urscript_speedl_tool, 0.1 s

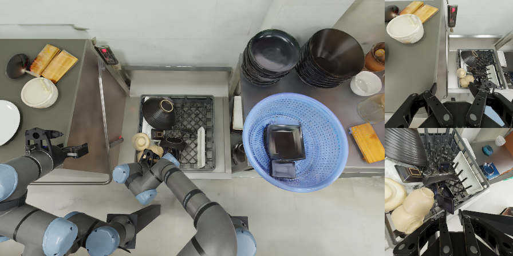R -175 1085 111, 40 89 20, 84 -28 -46, 35. L -444 709 146, -1 88 47, 100 1 1, 88. Camera 1268, -1 96 29, 100 1 0

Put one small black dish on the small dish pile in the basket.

speedl(in_tool([-0.010, -0.003, 0.111, -0.03, 0.09, -0.08]), a=5) # right
rq_move(152) # right
speedl(in_tool([0.000, 0.000, 0.000, 0.00, 0.00, 0.00]), a=5) # left
rq_move(0) # left
